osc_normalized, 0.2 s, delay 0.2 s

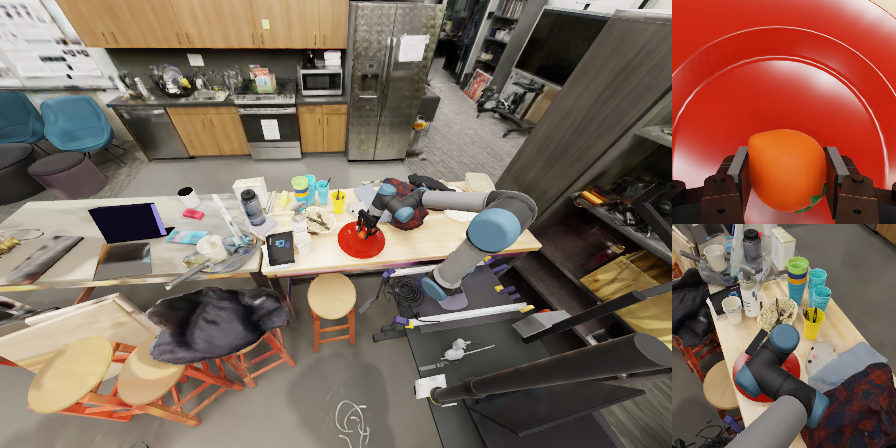R 394 -271 62, 34 10 -93, 55 -83 12, 37. Camera 662 436 980, -11 -65 -75, -99 16 0

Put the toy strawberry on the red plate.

[0.000, -0.001, -0.017, 0.000, 0.000, 0.000, 1.00]
